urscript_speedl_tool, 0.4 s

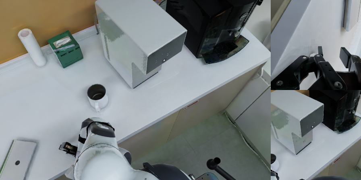R -288 983 248, -76 59 27, -55 -81 19, 35. Camera 1019, 0 88 47, 100 0 0

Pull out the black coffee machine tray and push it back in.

speedl(in_tool([-0.097, -0.033, -0.063, -0.01, -0.20, 0.13]), a=5)
rq_move(150)
